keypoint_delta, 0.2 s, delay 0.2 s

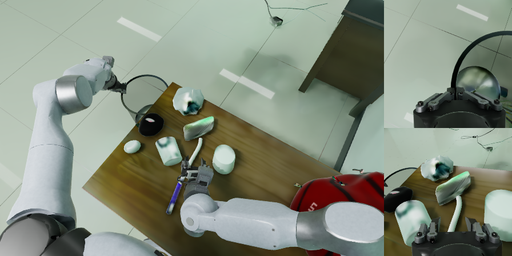R 10 898 340, -1 64 76, 97 19 -14, 50. L -327 1053 738, 12 94 32, 99 -7 -16, 4. Camera 980, 0 89 46, 100 0 0

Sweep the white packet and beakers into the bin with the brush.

R498551507500486511509488510 L500500500495500501504500499
